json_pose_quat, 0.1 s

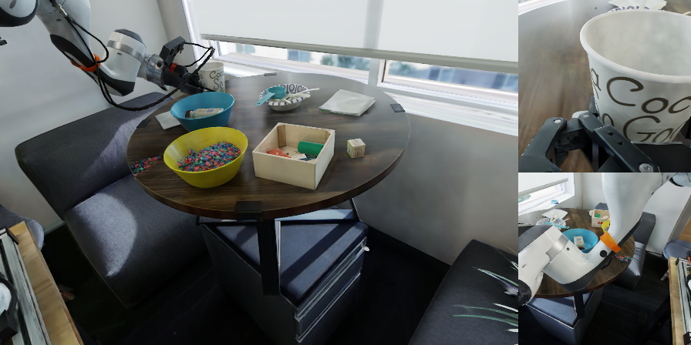R 739 186 44, 57 -73 -38, -79 -62 2, 70. Camera 229 -579 370, 51 62 -60, 71 -70 -11
{"arm": {"position": [0.739, 0.186, 0.044], "rotation": [0.249, 0.749, -0.359, 0.498], "gripper": 0.070}}

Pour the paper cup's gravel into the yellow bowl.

{"arm": {"position": [0.745, 0.187, 0.038], "rotation": [0.253, 0.738, -0.361, 0.510]}}
